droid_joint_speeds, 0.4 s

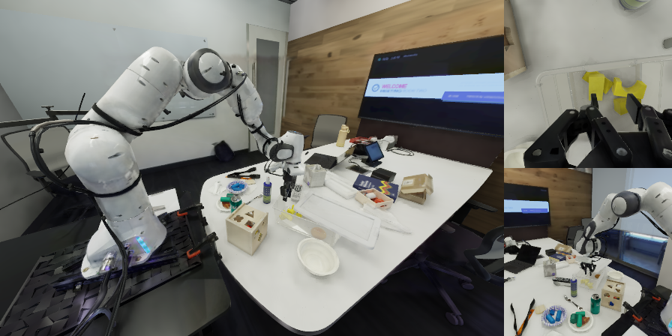R joints 13 47 -15 -102 16 144 57, 639 -17 131, -4 -1 -100, 93 36 -4, 42. Camera 132 -511 647, 46 77 -45, 86 -51 0

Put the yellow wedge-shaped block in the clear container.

[0.06, -0.25, -0.05, -0.04, -0.09, -0.20, 0.06, 0.00]
